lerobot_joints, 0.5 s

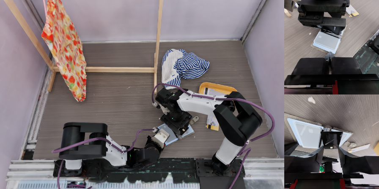R joints 43 98 54 -49 6 -1, 179 -159 26, 4 -10 -99, 71 -70 10, 53. L joints -88 106 30 44 -40 -24, 112 -67 19, 66 -62 -42, -67 -74 5, 0. Camera -172 0 960, 50 2 -87, 0 -100 -3
{"right_j1.pos": 43.3, "right_j2.pos": 97.6, "right_j3.pos": 54.2, "right_j4.pos": -48.8, "right_j5.pos": 6.5, "right_j6.pos": -1.5, "right_grip.pos": 61, "left_j1.pos": -87.8, "left_j2.pos": 106.3, "left_j3.pos": 30.4, "left_j4.pos": 43.5, "left_j5.pos": -40.0, "left_j6.pos": -24.4, "left_grip.pos": 0}

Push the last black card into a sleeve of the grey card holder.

{"right_j1.pos": 45.7, "right_j2.pos": 98.5, "right_j3.pos": 55.2, "right_j4.pos": -49.0, "right_j5.pos": 6.2, "right_j6.pos": 1.0, "right_grip.pos": 57, "left_j1.pos": -87.8, "left_j2.pos": 106.7, "left_j3.pos": 30.3, "left_j4.pos": 40.5, "left_j5.pos": -38.8, "left_j6.pos": -24.5, "left_grip.pos": 0}
